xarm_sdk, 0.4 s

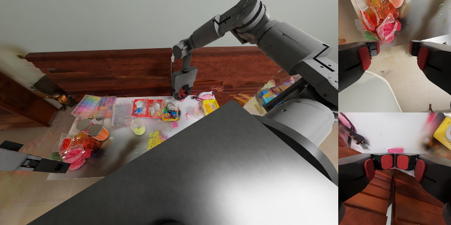R 585 -439 -9, 0 0 -100, 7 100 0, 1. L 448 370 216, 0 1 -100, -71 -70 -1, 106. Base. Head -32 58. Camera 131 -31 735, 45 -28 -85, -53 -85 0
right.set_servo_cartesian([585.2, -439.3, -8.9, 179.9, 0.0, 176.2])
right.set_gripper_position(8)
left.set_servo_cartesian([447.6, 370.4, 216.4, -179.6, 0.8, -45.3])
left.set_gripper_position(850)
base.move(0.0, 0.0, 0.0)
head.move(-31.9, 57.9)

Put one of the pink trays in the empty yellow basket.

right.set_servo_cartesian([597.9, -419.9, -9.0, 180.0, 0.0, 160.7])
right.set_gripper_position(0)
left.set_servo_cartesian([447.7, 370.4, 216.3, -179.7, 0.8, -45.3])
head.move(-31.8, 57.8)
